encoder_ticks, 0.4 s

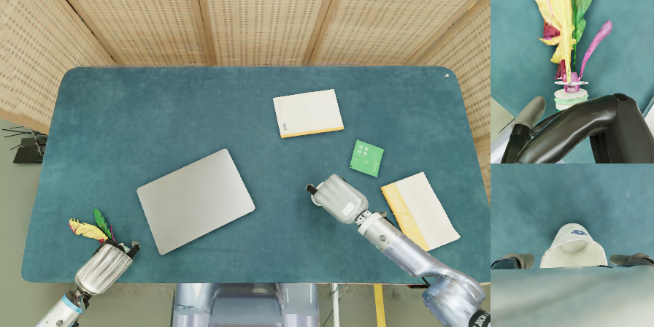R joints 36 -75 16 -83 -95 32 -34, 422 -205 73, 8 -5 -100, 55 83 0, 85, tips -14 76 131, -27 152 144, -33 74 91, -46 78 77, -59 77 63. L joints -13 -85 14 -61 108 81 27, 250 363 23, 7 7 -100, 76 -65 1, 64, tips 8 94 119, 19 148 134, 34 86 85, 42 90 62, 55 91 47. Camera 344 14 721, 25 1 -97, 2 -100 -1
2460,1195,2233,1100,970,2415,1661,85,-14,76,131,-27,152,144,-33,74,91,-46,78,77,-59,77,63,1896,1084,2208,1354,3282,2973,2351,64,8,94,119,19,148,134,34,86,85,42,90,62,55,91,47

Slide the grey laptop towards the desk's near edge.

2460,1195,2233,1100,970,2415,1661,92,-14,76,131,-27,151,144,-33,74,91,-46,78,77,-59,77,63,1891,1124,2207,1295,3280,2968,2368,72,7,94,118,20,148,134,34,86,85,42,90,62,55,91,47
